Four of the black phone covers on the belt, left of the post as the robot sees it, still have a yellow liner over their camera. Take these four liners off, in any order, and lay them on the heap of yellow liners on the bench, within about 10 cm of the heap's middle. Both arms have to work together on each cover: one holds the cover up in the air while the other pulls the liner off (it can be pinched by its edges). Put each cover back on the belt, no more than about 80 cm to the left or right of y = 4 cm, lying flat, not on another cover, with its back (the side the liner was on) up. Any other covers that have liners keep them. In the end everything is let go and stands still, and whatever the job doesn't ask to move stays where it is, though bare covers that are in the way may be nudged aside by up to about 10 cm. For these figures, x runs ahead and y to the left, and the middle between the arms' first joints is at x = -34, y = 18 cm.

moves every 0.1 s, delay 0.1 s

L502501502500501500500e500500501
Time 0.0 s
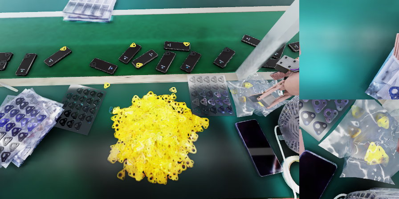C565 R575595297499594533573478565081e607567249 L354598290499596529600500504081e332571242

R501502498 L510501510500504499500e501498503
R501502498 L520504518500508498500e502496506
L528506525501512497500e503495508
L534508531501514496500e505494509
L539510536501515496500e506492512
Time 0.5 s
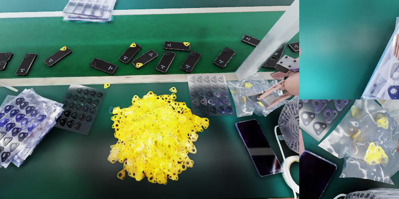C565 R575595297499594533573478565081e607567249 L363600298506596528600496491081e333570244

L542512539502516495500e506491513
L542514542503517495500e506490513
L541515544504516495500e507489514
L538515545506515495500e508489514
L533515546507514496500e507488514
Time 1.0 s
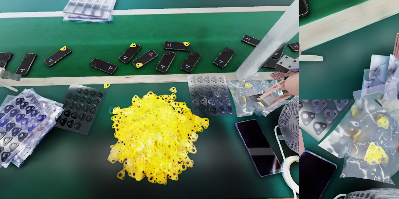C565 R575595297499594533573478565081e607567249 L384609320524593529592488462081e336566250

L527515546508513497500e507487514
L521513544509511498500e507488513
L515512542509509499500e507488512
L509510539509507500500e507489511
L504508534509505501500e505490509
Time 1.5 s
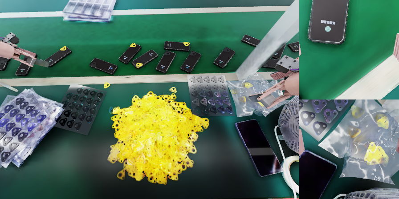C565 R575595297499594533573478565081e607567249 L395617344534587536581492442081e340560256

L501506528508505501500e504492507
L499503521506504501500e504493506
L499501513503502501500e503495504
L500499506e502497502
L501498503
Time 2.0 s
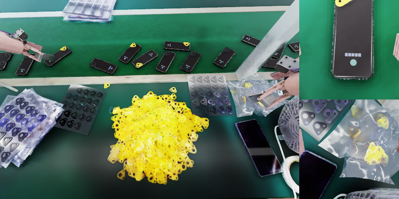C565 R575595297499594533573478565081e607567249 L396620354536584542577499437081e341557259

L501498502
L500498502
L500498502
L500498502
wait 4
L504503500500501500482
